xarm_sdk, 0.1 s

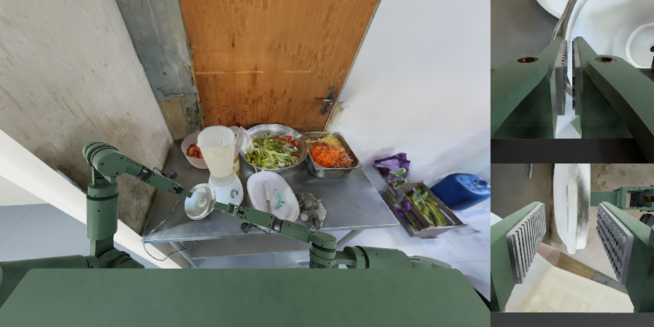R 407 85 246, 44 84 -33, -17 44 88, 39. L 489 238 207, 21 -38 -90, -57 -80 20, 3. Base. Head 0 48. Camera 113 -1 804, 68 0 -74, 0 -100 0
right.set_servo_cartesian([406.5, 84.9, 246.3, 110.7, 19.6, 159.7])
right.set_gripper_position(388)
left.set_servo_cartesian([489.4, 237.6, 206.5, 167.5, -22.7, -30.9])
left.set_gripper_position(33)
base.move(0.0, 0.0, 0.0)
head.move(0.0, 48.0)

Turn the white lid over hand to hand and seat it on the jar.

right.set_servo_cartesian([411.8, 95.0, 242.2, 110.7, 19.7, 159.6])
right.set_gripper_position(263)
left.set_servo_cartesian([489.4, 237.5, 206.4, 167.5, -22.7, -30.9])
left.set_gripper_position(0)
head.move(0.0, 47.9)
